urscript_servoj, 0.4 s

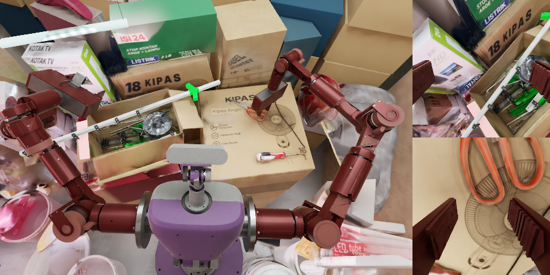R joints 48 63 -16 -71 112 93 2, 541 -295 122, 1 0 -100, 63 -77 1, 47. L joints -58 54 -46 -111 -89 127 -38, 380 376 453, 79 -1 -61, -33 -85 -40, 92. Camera -118 -23 1027, 48 0 -88, 3 -100 1
servoj([0.8362, 1.1028, -0.2744, -1.2357, 1.9491, 1.6309, 0.0418]) # right
rq_move(124) # right
servoj([-1.0086, 0.9455, -0.8074, -1.9395, -1.5519, 2.2245, -0.6616]) # left
rq_move(0) # left

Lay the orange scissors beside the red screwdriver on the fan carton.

servoj([0.7645, 1.1943, -0.2223, -1.0302, 1.9018, 1.6703, -0.4765]) # right
